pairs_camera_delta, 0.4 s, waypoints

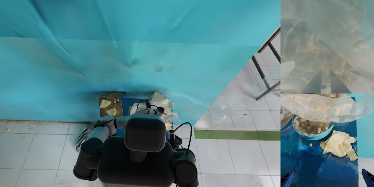R 201 311 1211, -9 -40 91, 100 -6 8, 103. L 156 142 1281, 33 -7 94, 74 -59 -31, 15. Camera 1277, 3 -53 -85

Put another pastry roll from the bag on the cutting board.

L: position x=+1 y=+0 z=+5 rotation rx=-0.1 ry=-0.1 rz=+0.0 grip=-1
